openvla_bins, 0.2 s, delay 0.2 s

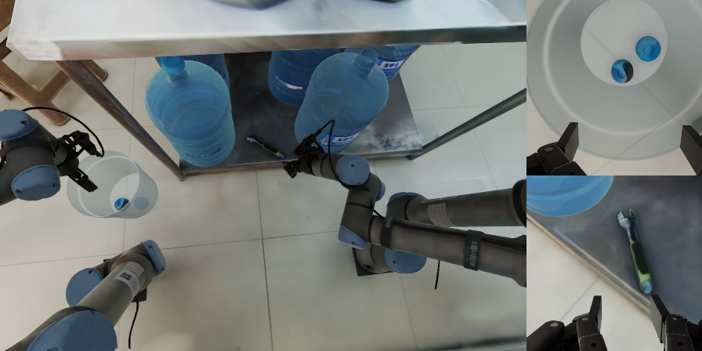R 98 -58 873, -45 -15 88, 70 -67 24, 45. L -587 17 780, -16 41 90, 77 62 -15, 87. Camera 1089, 5 -28 -96

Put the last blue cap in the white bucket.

done
